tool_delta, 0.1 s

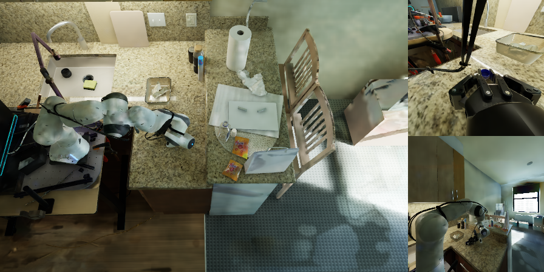R -300 1626 911, -70 37 61, 65 0 76, 30. Camera 1641, 1 89 45, 100 -1 0

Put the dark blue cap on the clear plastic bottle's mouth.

R551498480500499501470
